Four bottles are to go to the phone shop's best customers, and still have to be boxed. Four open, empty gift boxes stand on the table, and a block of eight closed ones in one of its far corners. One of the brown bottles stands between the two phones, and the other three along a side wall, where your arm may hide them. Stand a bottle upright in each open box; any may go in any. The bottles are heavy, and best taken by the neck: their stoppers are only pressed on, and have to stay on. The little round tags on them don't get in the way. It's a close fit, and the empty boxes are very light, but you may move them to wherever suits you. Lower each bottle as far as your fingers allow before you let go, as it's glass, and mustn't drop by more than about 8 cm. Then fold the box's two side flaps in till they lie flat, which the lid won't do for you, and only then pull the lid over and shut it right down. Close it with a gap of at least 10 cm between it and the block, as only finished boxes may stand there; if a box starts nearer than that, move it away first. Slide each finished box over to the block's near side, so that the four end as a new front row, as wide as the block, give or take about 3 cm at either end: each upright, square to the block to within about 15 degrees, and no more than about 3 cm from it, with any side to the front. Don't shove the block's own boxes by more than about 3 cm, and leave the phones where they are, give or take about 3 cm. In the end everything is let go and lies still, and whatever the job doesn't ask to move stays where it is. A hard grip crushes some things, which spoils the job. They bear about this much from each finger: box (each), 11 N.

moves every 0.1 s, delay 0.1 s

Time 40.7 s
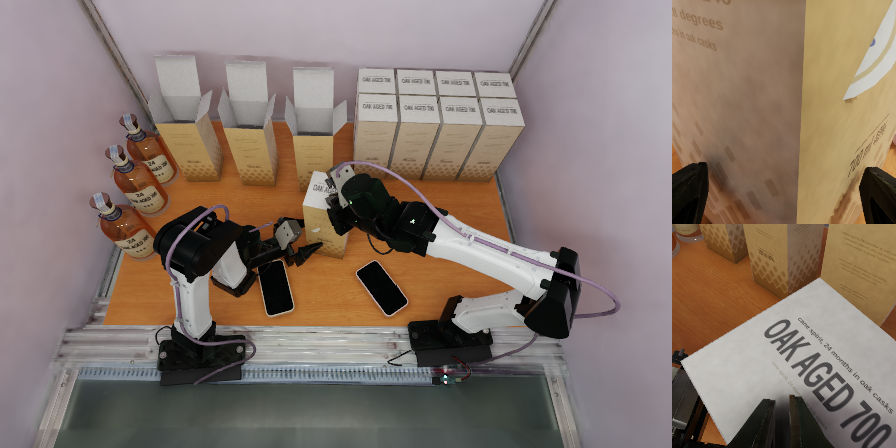C561 R501669363445556562576502565007 L493712365587512548547503412069

R504509499498500496500 L492521492492498506500
R504509499498500496500 L492521492492498506500
R504509499498500496500 L492519493493498505500
R503508499498500497500 L494513496495498503500
R503508499498500497500 L496506500498498502500
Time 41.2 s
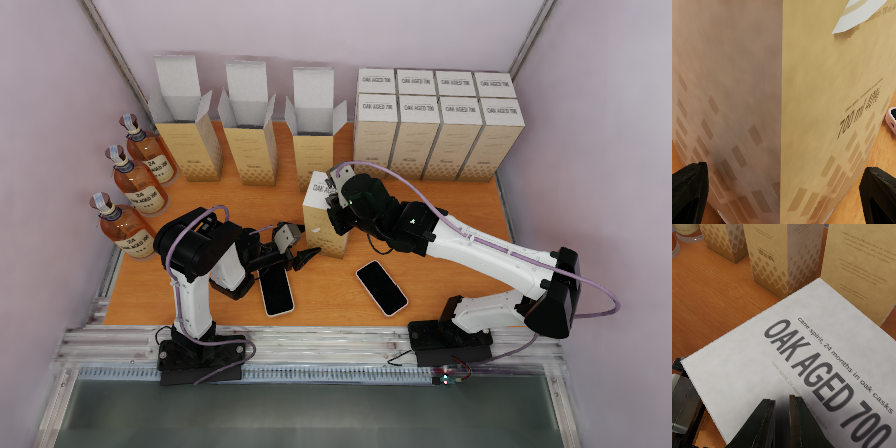C561 R501669363445556562576502565007 L491716363587518547548500412069

R503509499498500497500 L498502502
R504509499498500496500 L499500502
R504509499498500496500
R504509499498500496500 L500498501
R504509499498500496500 L501497501
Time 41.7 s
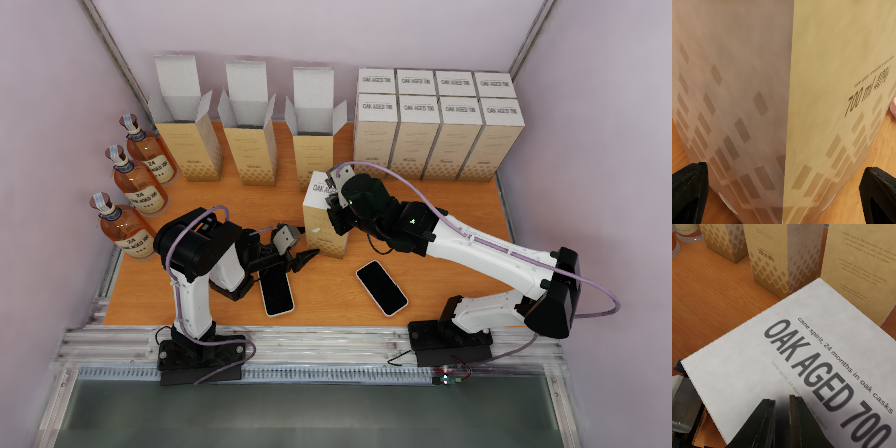C561 R501669363445556562576502565007 L490718363585520548549499413069

R504509499498500496500 L501497500
R504508499498500497500 L501497500
R503508499498500497500 L501497500
R503508499498500497500 L501497500
R504509499498500496500 L501497500
R504509499498500496500 L501497500
R504509499498500496500 L501497500
R504509499498500496500 L501497500
R504509499498500497500 L501497500
R503509499498500497500 L501497500
R504509499498500496500 L500498500
R504509499498500496500
R504509499498500496500
R504509499498500496500
R504509499498500496500
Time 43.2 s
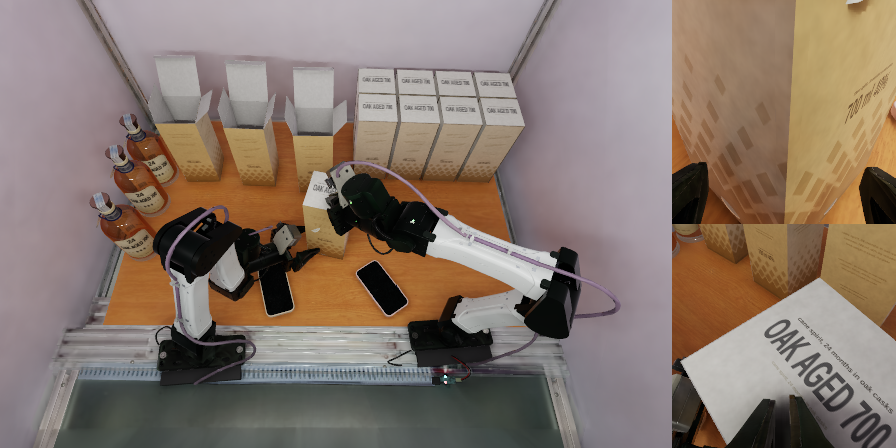C561 R501669363445556562576502565007 L490717363585519548549500413069

R504509499498500497500
R503503499499500497500 L502502501
R503499500 L504502502
R505488499500500499500 L510503503
R506476499501499501500 L517503505500500499500
R513467499504497505500 L525502506500498499500
R519458498508495509500 L531502506500497498500
R526454496513492515500 L535501505499496498500
R530450495517490520500 L539500504499496498500
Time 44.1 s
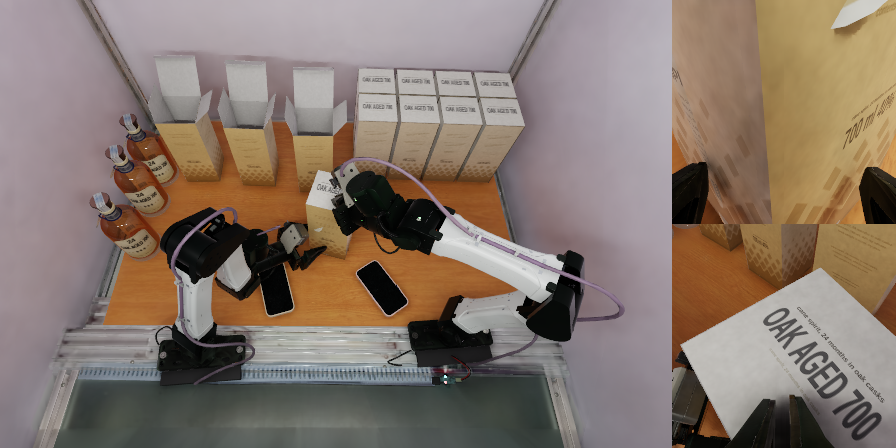C561 R506669362447560561576500566007 L496717364584518551551502414069

R530447495520488524500 L541500506498496498500
R526440496523487526500 L541502508497497499500
R522437496525485527500 L541504509497498499500
R521436494526484527500 L540505510497498499500
R521436492527482526500 L540505510497498500500
